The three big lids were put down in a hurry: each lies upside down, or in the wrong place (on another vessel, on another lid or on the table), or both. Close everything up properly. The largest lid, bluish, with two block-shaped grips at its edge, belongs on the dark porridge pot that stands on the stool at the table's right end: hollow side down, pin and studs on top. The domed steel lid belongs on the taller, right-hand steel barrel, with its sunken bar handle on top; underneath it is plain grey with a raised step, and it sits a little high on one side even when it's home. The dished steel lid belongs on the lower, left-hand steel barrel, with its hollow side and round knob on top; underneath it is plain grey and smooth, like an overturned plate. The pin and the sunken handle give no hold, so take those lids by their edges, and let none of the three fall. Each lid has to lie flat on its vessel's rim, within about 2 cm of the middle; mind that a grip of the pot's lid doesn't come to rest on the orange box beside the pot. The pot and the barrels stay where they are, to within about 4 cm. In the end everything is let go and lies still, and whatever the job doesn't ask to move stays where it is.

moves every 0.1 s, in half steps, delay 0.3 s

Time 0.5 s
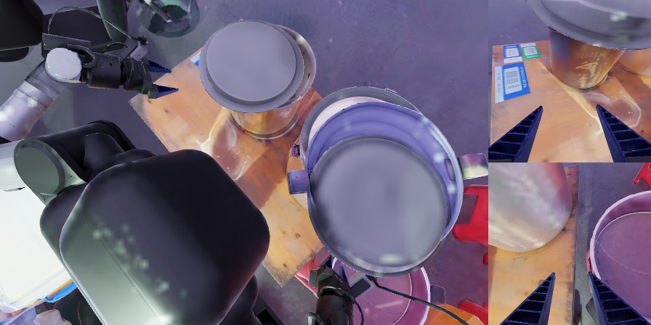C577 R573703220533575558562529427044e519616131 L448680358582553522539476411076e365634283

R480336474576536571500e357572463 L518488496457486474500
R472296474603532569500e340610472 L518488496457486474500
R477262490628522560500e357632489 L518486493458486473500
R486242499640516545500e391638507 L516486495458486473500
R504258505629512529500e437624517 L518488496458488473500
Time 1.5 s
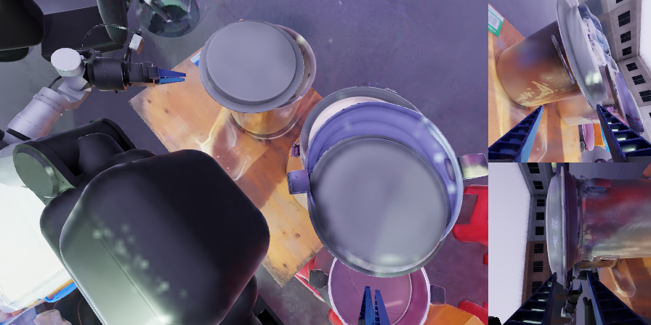C577 R570645216511503599501600497043e502631132 L458673355597519516523406473076e369643287

L512496501477494485500
Re498514506 L506500502489496491500
Re498514506 L503500502495498496500
R500496500
hold
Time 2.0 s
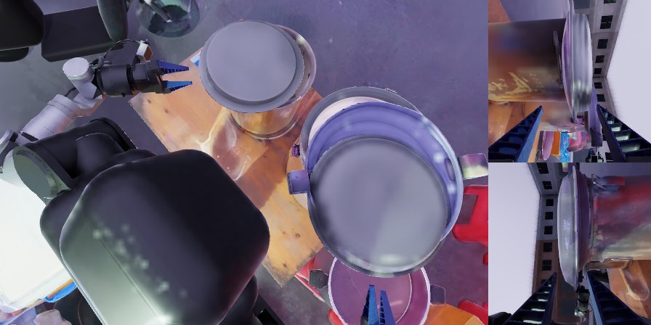C577 R570643216511501599499600499043e503633133 L462671355598507518507400500076e371647286

hold
hold
R500500503500500500493 L504500498497498500500
R501500506500500500493 L508500493497494500500
R505504514 L520496480500486500500
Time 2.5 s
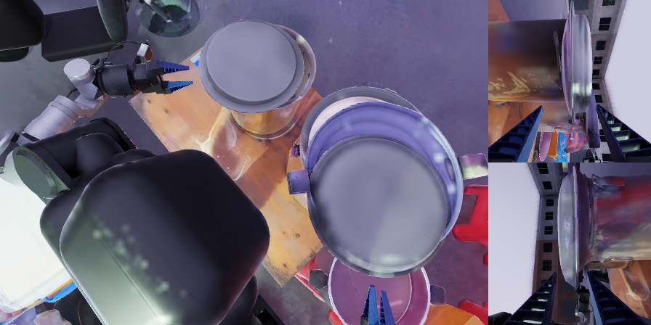C577 R570643216511500599500600500043e503635133 L462671356598507518507400501076e372647285

R506506522 L532492472500478503500
R505508526 L543490467499476502500
R504508528 L548488471499476502500
R505506524500498500464 L551492483499484502500
R504504518500498500464 L552494492499490502500
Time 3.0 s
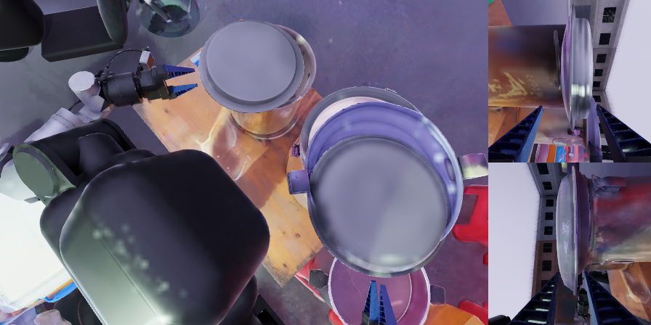C577 R571644220511500599500600500036e504636134 L468670352594508534508400503076e371647277

R503502510500500500479 L546496503499494502500
R501502506500500500490 L545494504500498500500
R499500504500500500490 L529496505502498501489
R500500503500500500490 L516496499500500500489
L507496498500500500460
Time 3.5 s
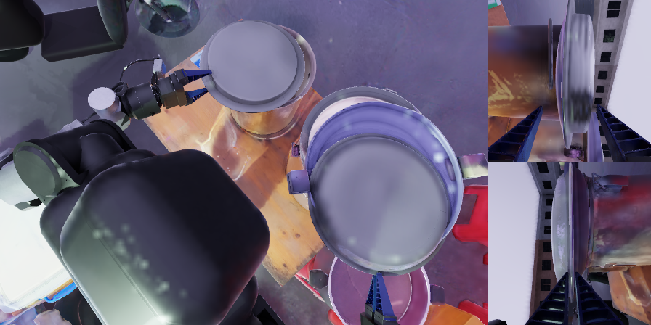C577 R572645223511500599500600500011e506637134 L480669352589510544509401506076e371646275

L503496500500500500460
L501502498500502500460
L498504499499500502460
L498504499500500503460
L498504499499500502460
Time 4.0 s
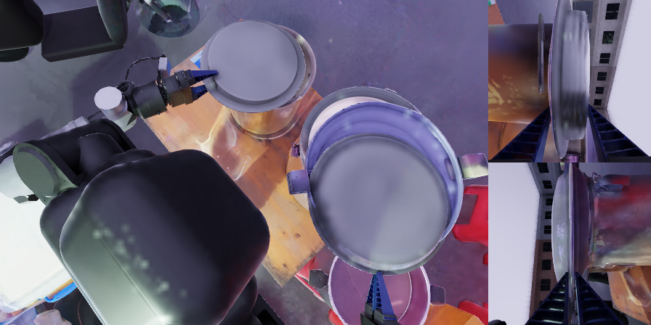C577 R572644224511500599501600500011e506637134 L482668352589510545508400505051e371646279

L498504499
L498504499
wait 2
R501500498 L498500499
R501500496 L498496499501500498490
R504500488 L498486499502500497490
R506498482 L499476502504500495490
R507498480500500500514 L494464501505502494490
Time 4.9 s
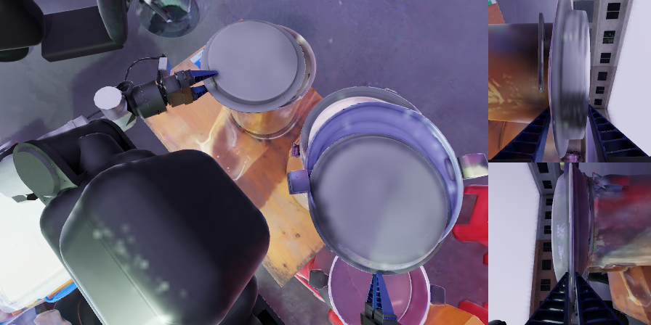C577 R572645224511500599500600500011e507637134 L482668352589510545509401505051e371646278

R507498480 L493454500505504491490
R505502486501500498521 L487450497503504492490
R505506494501500498512 L480450497504504495490
R502508497500500500528 L480454497504506495490
R500510497500500500523 L481456498504506495490
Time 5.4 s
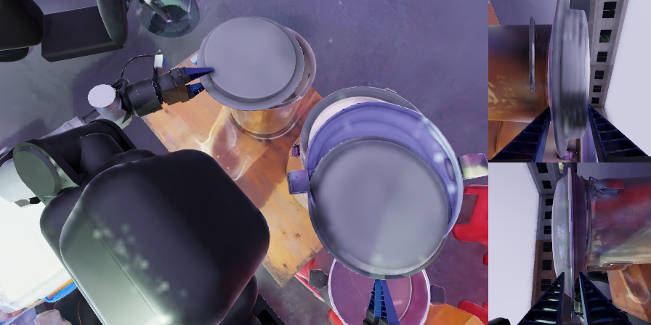C577 R573645219510500599500600500028e507637134 L479662352590507544505400504050e370645276

R498510499501500498534 L488468499
R500510500501500498524 L493478500
R500510500500500500534 L500482497
R498510499500500500523 L504484498
R498506499500500500512 L505486496
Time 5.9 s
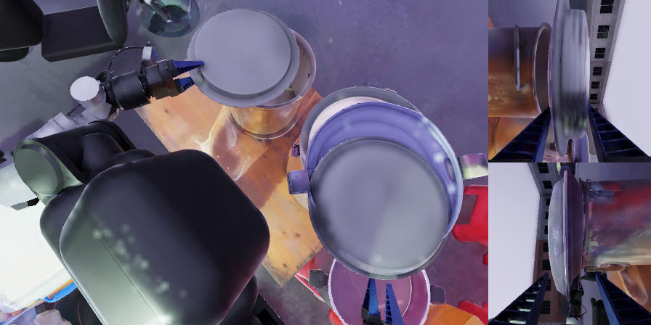C577 R574647219511500599500600500077e508638135 L474656352591505541505400503050e369642274

L505486496
L505486496
L505486496
L504490498
L503494500
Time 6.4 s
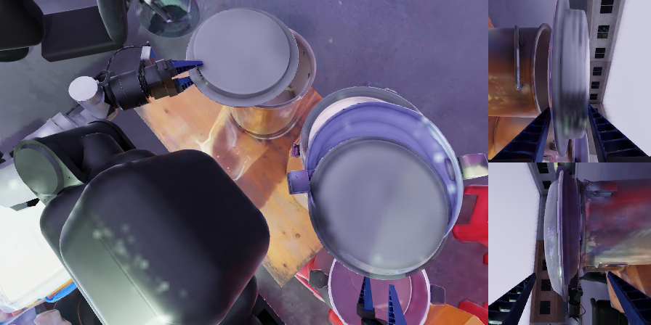C577 R574649219511500599500600500100e508638135 L474655352591505541504400503050e369642273

L503496500
hold
hold
hold
hold
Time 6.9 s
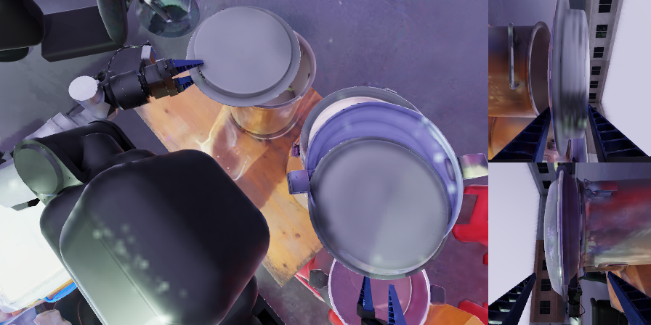C577 R573649219511500599500600500100e507639135 L475654351591504541503400502050e369642273

R500500500503500500460 L493498502
R498500499507500498460 L485498503
R496496499518502496460 L458500508501500498490
R493492500528504496469 L436500514500500497490
R492492501535504497482 L419500521
R490490500538504496494 L411500520501500498490
R493490500538504496500 L409502520
